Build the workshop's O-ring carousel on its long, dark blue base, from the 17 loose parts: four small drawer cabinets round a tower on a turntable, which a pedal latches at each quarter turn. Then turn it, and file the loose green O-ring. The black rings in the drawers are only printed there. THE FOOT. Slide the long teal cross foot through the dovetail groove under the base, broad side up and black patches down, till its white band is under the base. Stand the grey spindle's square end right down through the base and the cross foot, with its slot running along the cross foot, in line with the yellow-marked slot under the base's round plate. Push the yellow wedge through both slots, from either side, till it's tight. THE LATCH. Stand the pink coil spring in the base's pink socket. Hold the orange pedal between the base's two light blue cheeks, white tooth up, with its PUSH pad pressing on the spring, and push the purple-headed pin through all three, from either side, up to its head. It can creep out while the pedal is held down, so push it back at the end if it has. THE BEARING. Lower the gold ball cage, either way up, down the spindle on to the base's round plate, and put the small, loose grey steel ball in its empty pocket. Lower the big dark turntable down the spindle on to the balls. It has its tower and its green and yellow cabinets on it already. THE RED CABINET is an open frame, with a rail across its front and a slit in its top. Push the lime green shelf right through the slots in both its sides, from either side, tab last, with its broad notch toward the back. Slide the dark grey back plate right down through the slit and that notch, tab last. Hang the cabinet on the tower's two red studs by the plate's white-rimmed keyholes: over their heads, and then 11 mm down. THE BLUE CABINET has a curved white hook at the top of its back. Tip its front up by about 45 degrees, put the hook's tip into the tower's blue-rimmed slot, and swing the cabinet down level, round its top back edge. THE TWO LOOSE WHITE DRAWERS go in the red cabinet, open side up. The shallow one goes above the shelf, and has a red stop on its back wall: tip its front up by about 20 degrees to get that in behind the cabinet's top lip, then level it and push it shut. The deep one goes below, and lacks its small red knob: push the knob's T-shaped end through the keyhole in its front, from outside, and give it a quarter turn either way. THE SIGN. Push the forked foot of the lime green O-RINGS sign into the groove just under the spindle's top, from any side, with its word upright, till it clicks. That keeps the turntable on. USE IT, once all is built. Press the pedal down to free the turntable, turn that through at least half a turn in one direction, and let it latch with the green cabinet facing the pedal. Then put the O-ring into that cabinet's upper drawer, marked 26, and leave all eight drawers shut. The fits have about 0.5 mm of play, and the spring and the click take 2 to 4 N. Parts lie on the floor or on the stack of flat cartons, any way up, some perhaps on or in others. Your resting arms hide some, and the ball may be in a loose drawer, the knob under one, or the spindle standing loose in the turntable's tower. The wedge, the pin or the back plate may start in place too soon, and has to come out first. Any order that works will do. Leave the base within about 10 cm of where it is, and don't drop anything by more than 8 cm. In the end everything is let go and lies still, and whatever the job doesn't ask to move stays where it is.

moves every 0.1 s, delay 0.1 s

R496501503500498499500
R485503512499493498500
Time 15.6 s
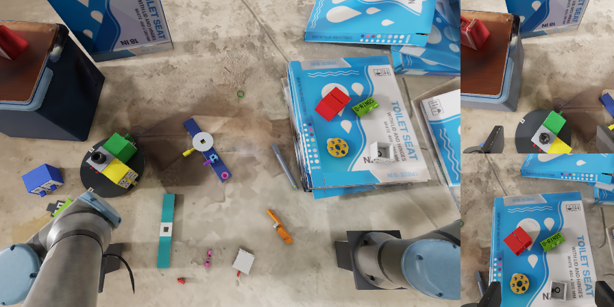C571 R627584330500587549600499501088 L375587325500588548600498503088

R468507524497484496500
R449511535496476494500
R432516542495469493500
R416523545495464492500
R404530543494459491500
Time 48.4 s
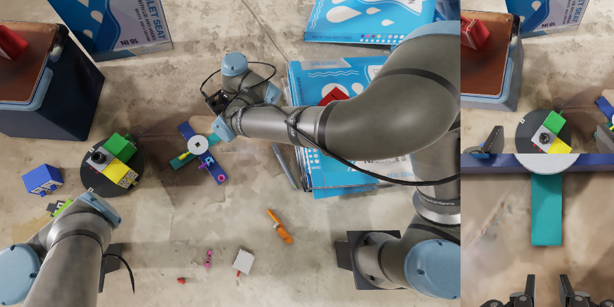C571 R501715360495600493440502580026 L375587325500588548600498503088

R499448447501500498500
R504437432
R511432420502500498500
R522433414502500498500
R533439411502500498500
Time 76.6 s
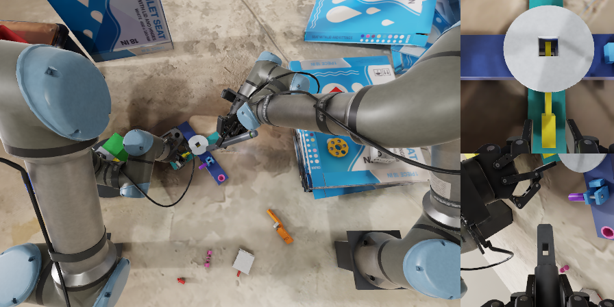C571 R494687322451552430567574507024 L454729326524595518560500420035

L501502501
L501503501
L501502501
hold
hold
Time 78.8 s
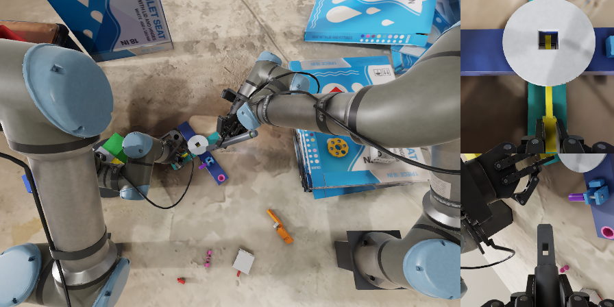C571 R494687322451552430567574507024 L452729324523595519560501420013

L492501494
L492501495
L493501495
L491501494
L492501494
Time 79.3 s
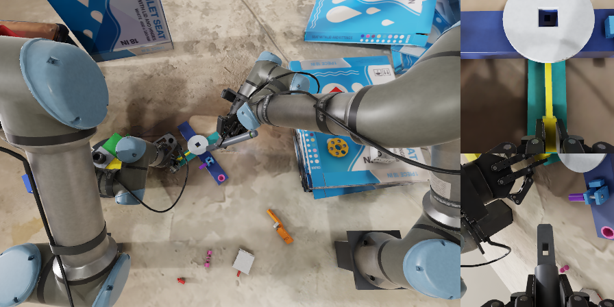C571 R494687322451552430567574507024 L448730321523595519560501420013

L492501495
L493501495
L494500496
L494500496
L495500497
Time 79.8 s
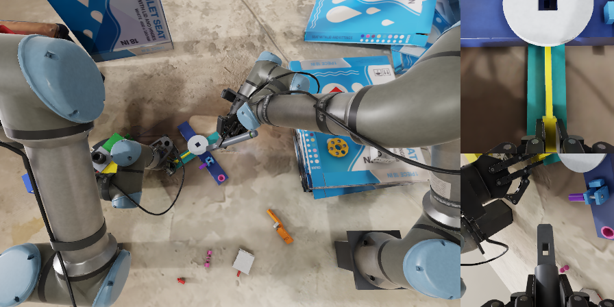C571 R494687322451552430567574507024 L445730319523595519560501420013

L495501497
L496501497
L496501497
L496500497
L497500498
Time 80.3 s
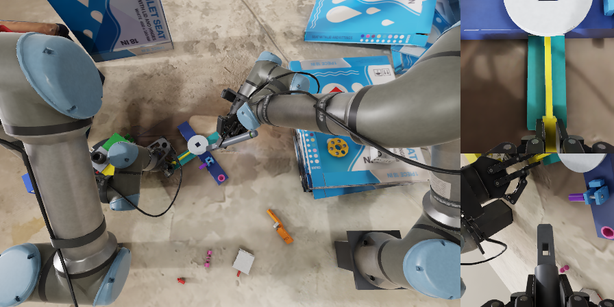C571 R494687322451552430567574507024 L443730318523595519560501420013

L497500498
L498501499
L497500498
L498500498
L497500498
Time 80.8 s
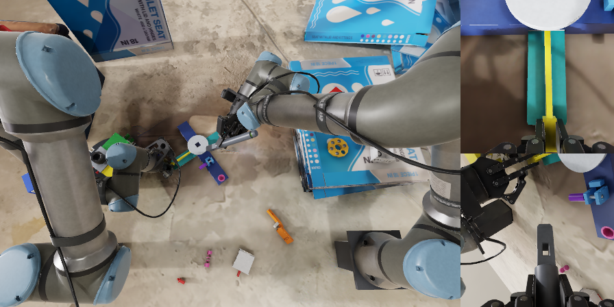C571 R494687322451552430567574507024 L442730317523595519560501420013

L498500499
L497501499
L498500499
L497500498
L498500498
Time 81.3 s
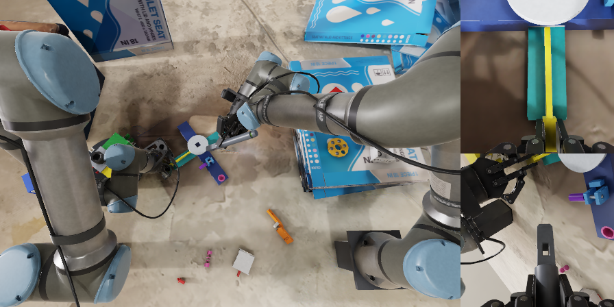C571 R494687322451552430567574507024 L441730316523595519560501420013

L497500499
L498501499
hold
hold
hold
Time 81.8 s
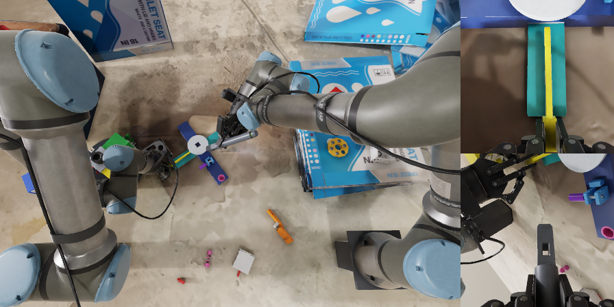C571 R494687322451552430567574507024 L440730316523595519560501420013

hold
R500501500
R499502501499501498490
R497503502499502496490
R495506503498504493490
R494508503498506492490
R492510505497508490490
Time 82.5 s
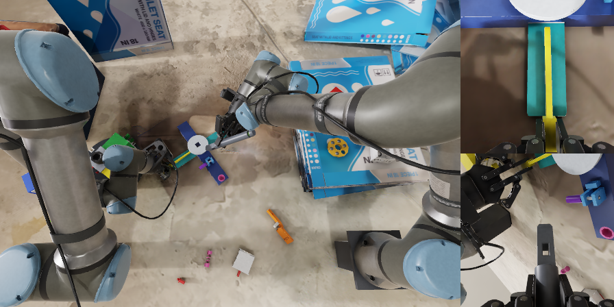C571 R492688323452554431572569503024 L440730316523595519560501420013

R491511505497509489490
R490513506496510487490
R489513507496511486490
R488513508495512486490
R487513508495514486490
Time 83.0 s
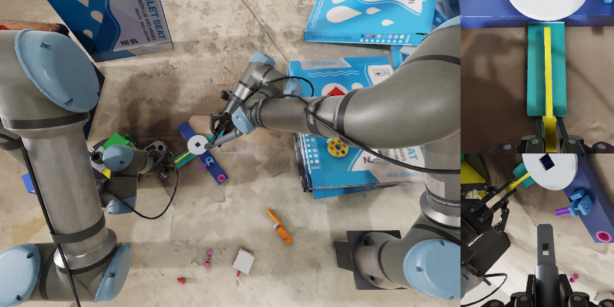C571 R487693326452560436584553487024 L440730316523595519560501420013

R486513508495515486490
R485513508495516485490
R485513509494517486490
R485512509494517486490
R485512509494518487490
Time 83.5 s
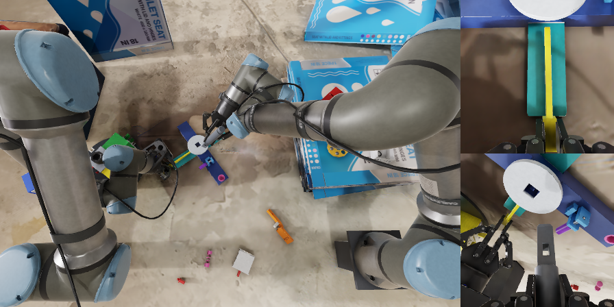C571 R481698330450565443586532460024 L440730316523595519560501420013

R484511508494517488490
R485511508494518489490
R486509508494517490490
R486508508494517491490
R487507507494516492490
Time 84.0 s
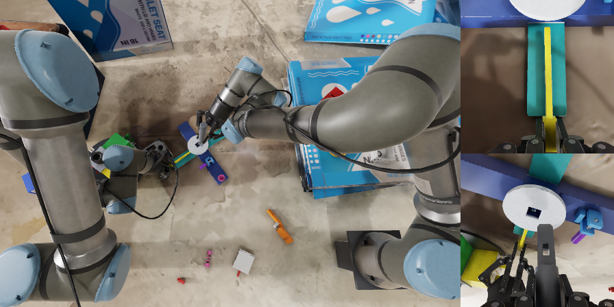C571 R474701334447569451577514438024 L440730316523595519560501420013

R488507506495514493490
R490506505495513494490
R491505504496511495490
R493504503496509496490
R494504503497506497490
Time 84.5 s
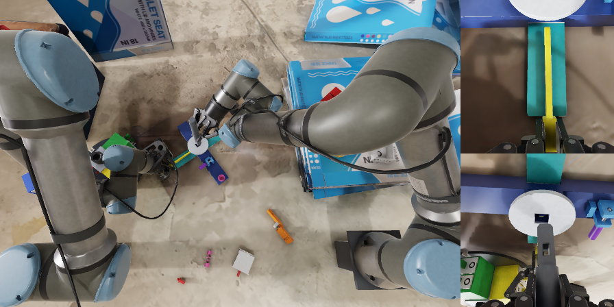C571 R469703336444571457563502422024 L440730316523595519560501420013

R497503502498504499490
R499503500
R500502499
R500502499
R500502499
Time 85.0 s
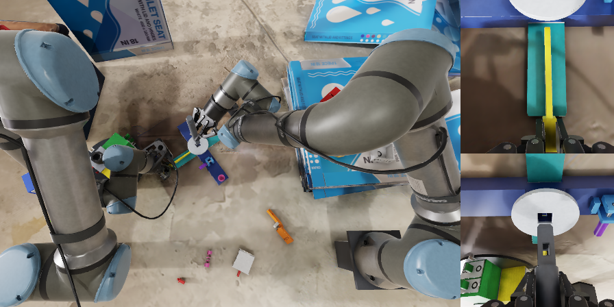C571 R468703337443571458559500419024 L440730316523595519560501420013

R501502500
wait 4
R500501500
R500502500
R500503500
R500503500
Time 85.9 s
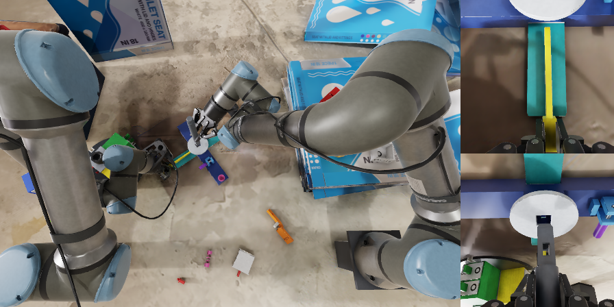C571 R468704337444571458559499419024 L440730316523595519560501420013

R500503500
R499502500
R499502500
R499502500
R500503500
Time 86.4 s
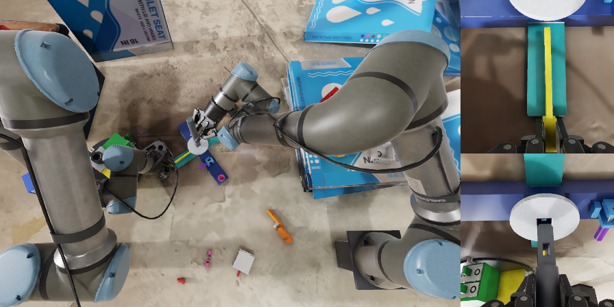C571 R468705337444571458559499419024 L440730316523595519560501420013

R500503500
R500503500
R500502500
R499502500
R499502500
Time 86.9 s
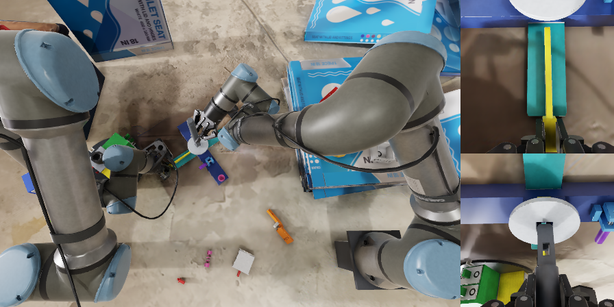C571 R468707337444571458559499419024 L440730316523595519560501420013

R500503500
R500503500
R500503500
R500502500
R500502500
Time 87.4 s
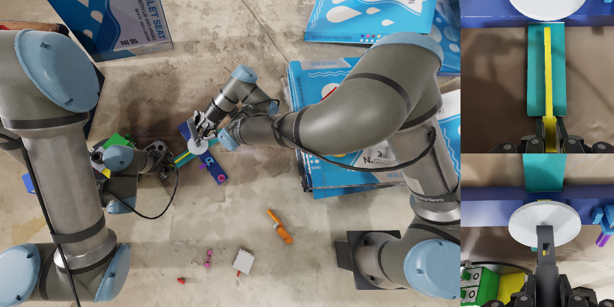C571 R468708337444571458559499419024 L440730316523595519560501420013

hold
R500502500
R500502500
R500503500
R500503500
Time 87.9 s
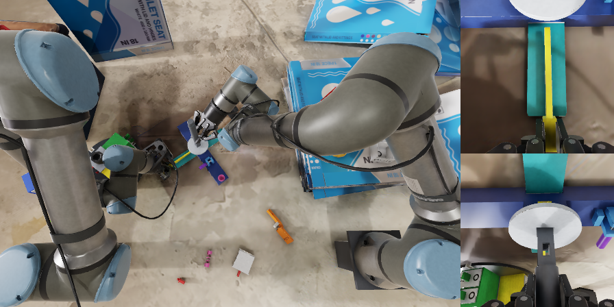C571 R468709337444571458559499419024 L440730316523595519560501420013

R500503500
R500503500
R500503500
R500503500
R500503500
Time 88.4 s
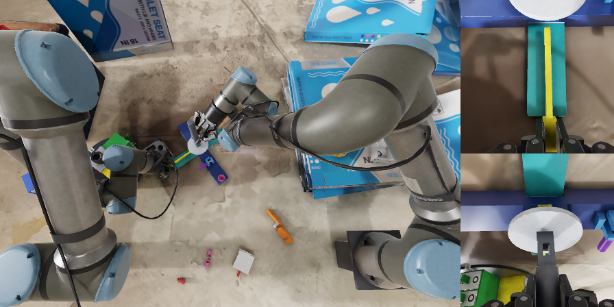C571 R468710337444571458559499419024 L440730316523595519560501420013

R500503500
hold
R500502500
R500502500
R500503500
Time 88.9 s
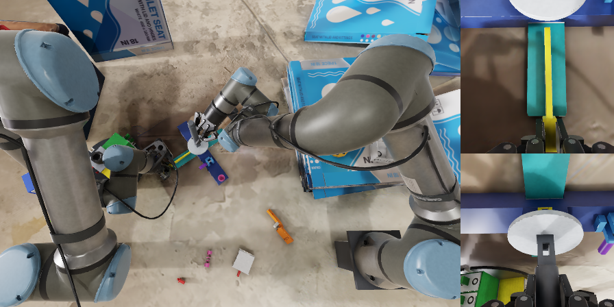C571 R468711337444571458559499419024 L440730316523595519560501420013

R500503500
R500503500
R500503500
R500502500
R500502500
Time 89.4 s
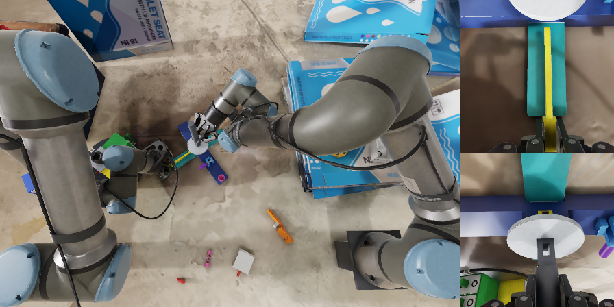C571 R468712337444571458559499419024 L440730316523595519560501420013

R500503500
R500503500
R500502500
R500502500
R500502500
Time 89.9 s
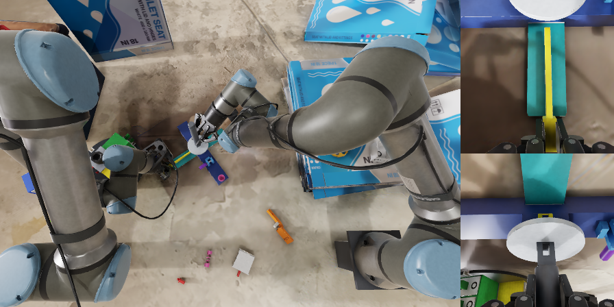C571 R468714337444571458559499419024 L440730316523595519560501420013

R500503500
R500503500
R500503500
R500502500
R500502500
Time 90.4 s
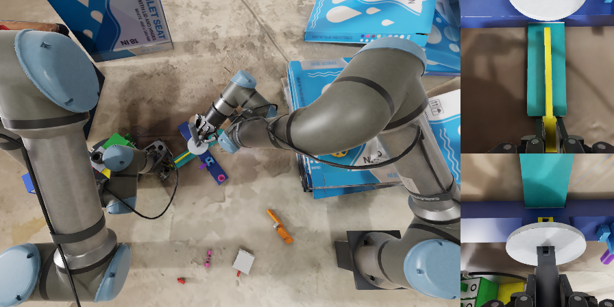C571 R468715337444571458559499419024 L440730316523595519560501420013

R500503500
R500503500
R500503500
hold
R500502500
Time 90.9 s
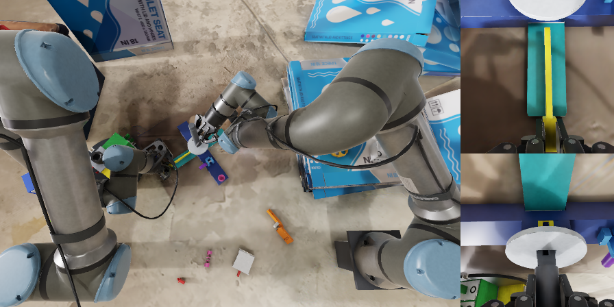C571 R468716337444571458559499419024 L440730316523595519560501420013

R500502500
R500503500
R500503500
R500503500
R500502500
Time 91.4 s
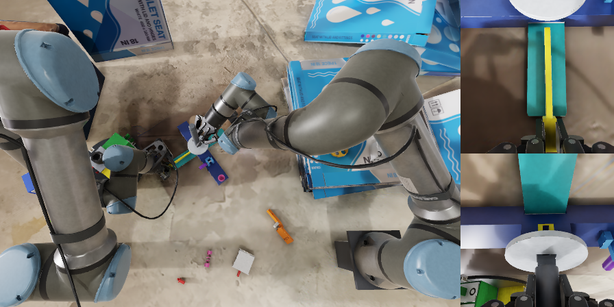C571 R468717337444571458559499419024 L440730316523595519560501420013

R500502500
R500503500
R500503500
R500502500
R500502500
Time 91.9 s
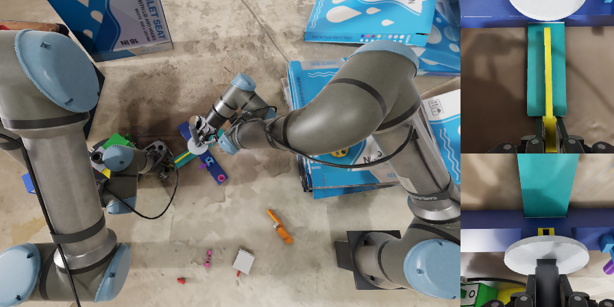C571 R468718337444571458559499419024 L440730316523595519560501420013

R500502500
R500503500
R500503500
R500503500
R500502500
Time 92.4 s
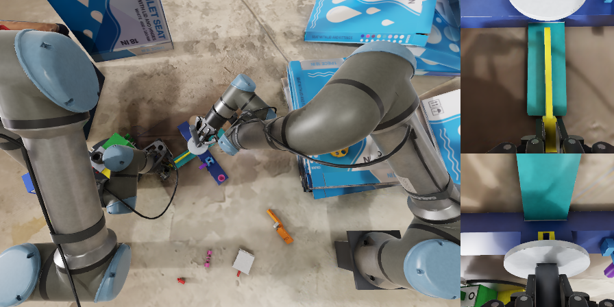C571 R468719337444571458559499419024 L440730316523595519560501420013

R500502500
R500503500
R500504500
R500500500
hold
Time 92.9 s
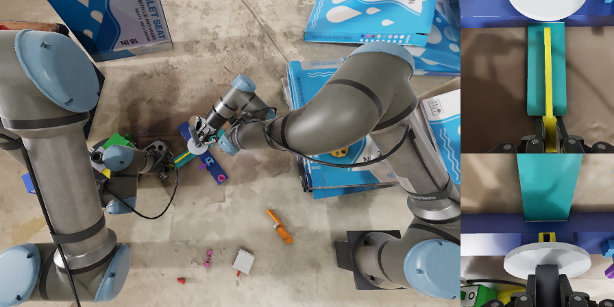C571 R468720337443571458559500419025 L440730316523595519560501420013

R501500500
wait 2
R500499500500500500516 L500499500
R500499500500500500516
R500499499500500500516
R500498499500500500510
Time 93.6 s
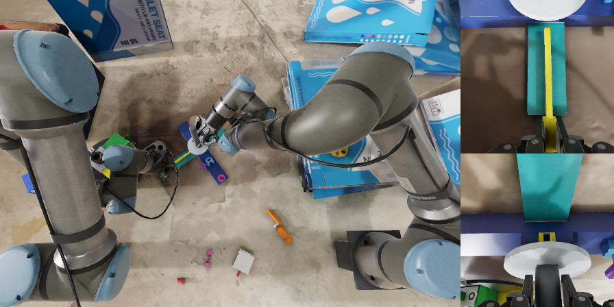C571 R468720337443571458559500419041 L440730316523595519560501420013

R504494502
R506490505
R510488508
R510487508
R510488507
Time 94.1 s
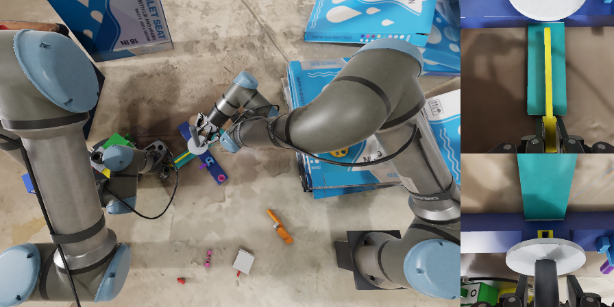C571 R471716339443571458559499419040 L440730316523595519560501420013

R509488507
R509488507
R509487507
R509487507
R510487507
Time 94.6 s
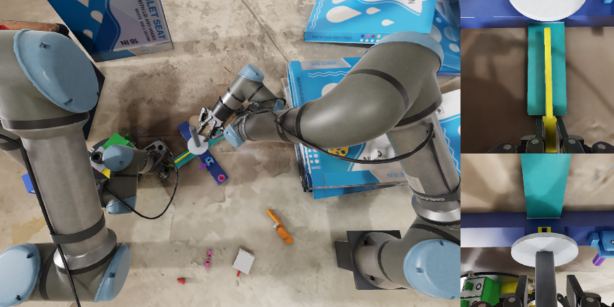C571 R474712342443571458559499419040 L440730316523595519560501420013

R506491505
R503496502 L504500504500500499490
L508499508500501498490
L508499507
L508499506
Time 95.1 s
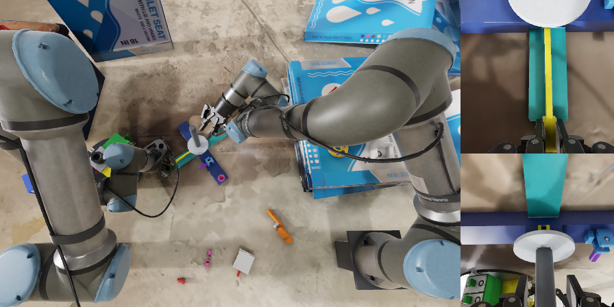C571 R476709343443571458559499419040 L442730318525595519559500420013

L508500505
L509500507
L508500506
L508500506
L508500505
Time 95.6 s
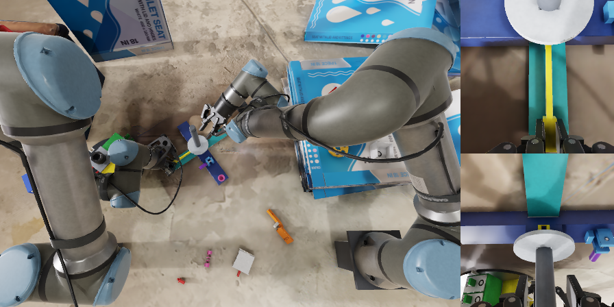C571 R476709343443571458559499419040 L445730320525595518559500419013

L507500504
L506499504
L505499504
L505500504
L505500503
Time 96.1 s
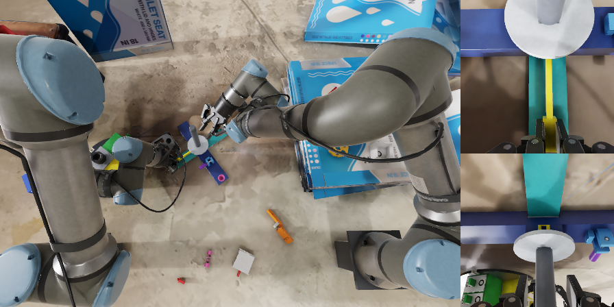C571 R476709343443571458559500419040 L448730322525595518559500419013

L504500503
L504500502
L503500502
L503500502
L503500502
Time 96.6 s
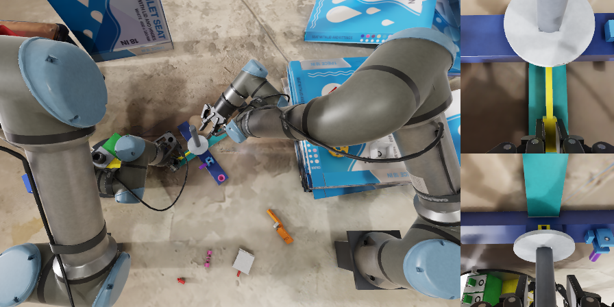C571 R476709343443571458559500419040 L449730323525595518559500419013

L503500502
L503500502
L503500502
L503499502
L503499502
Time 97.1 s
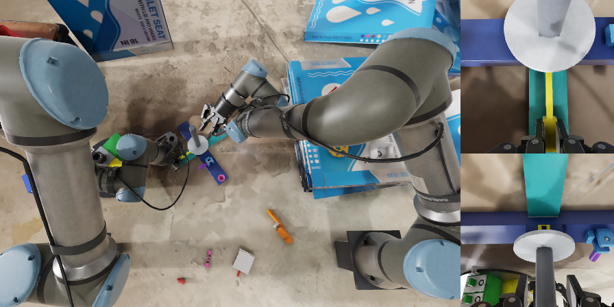C571 R476709343443571458559500419040 L450730324525595518559500419013

L503500502
L503500502
L503500502
L503500502
L503500502
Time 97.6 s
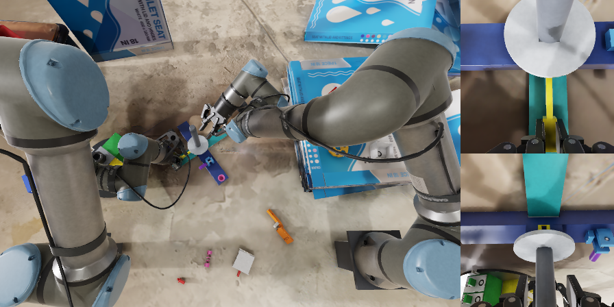C571 R476709343443571458559500419040 L451730324525595518559500419013

hold
hold
hold
hold
L500500500500500500514
L500500500500500500512
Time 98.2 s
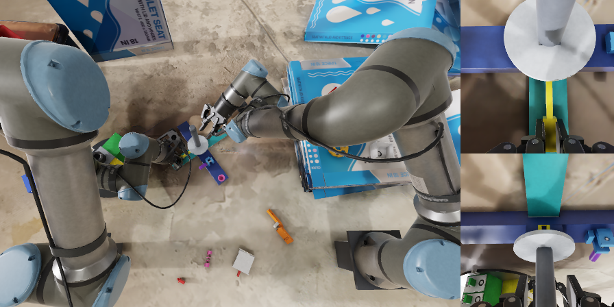C571 R476709343443571458559500419040 L452730325525595518559500419013

L500499500500500500512
hold
L497497497
L493495494501500499500
L491493494
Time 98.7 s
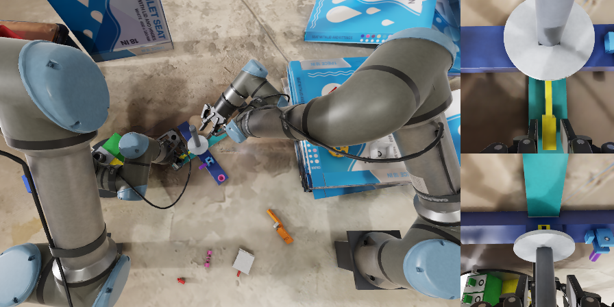C571 R476709343443571458559500419040 L451729324525595519559500419025

L492494495501500498500
L493495496
L493496496501500498500
L495496497
L489491492502500498500
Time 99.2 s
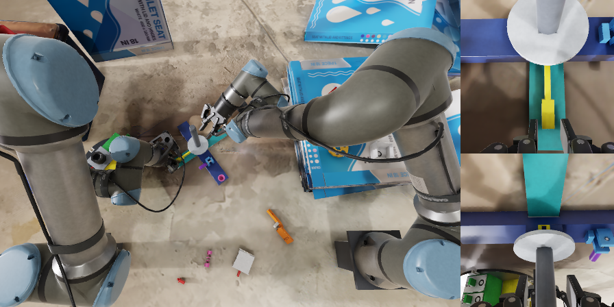C571 R476709343443571458559500419040 L448726322528594520559500419025

L482486487502500497500
L484488490502500497500
L493495496
hold
hold
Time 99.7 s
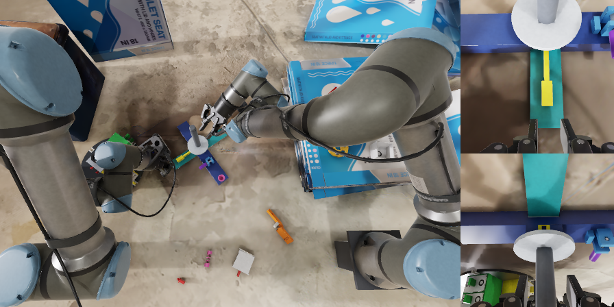C571 R476709343443571458559500419040 L443723318530593522559500419025

hold
hold
L500505500500500500475
L500510500500500500475
L500514500500500500476
L500514500500500500492
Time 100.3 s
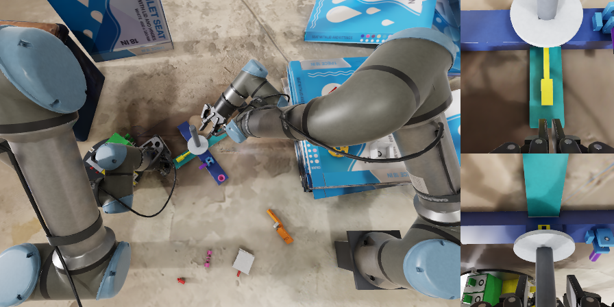C571 R476709343443571458559500419040 L443726318530593522559500419000

L500509501
L502508502
L503507502
L503508502
L504504503
